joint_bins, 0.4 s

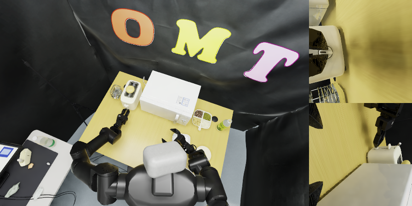R joints 29 -20 10 -132 5 30 33, 338 -61 141, 58 64 -50, 74 -67 0, 92. L joints -32 53 -68 -83 -121 0 -21, 562 272 55, 83 -15 -54, 28 95 15, 6. Camera 56 43 1343, 41 -1 -91, 2 -100 2

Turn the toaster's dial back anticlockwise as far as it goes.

128 128 128 128 128 128 128 255 134 129 142 148 172 138 185 12
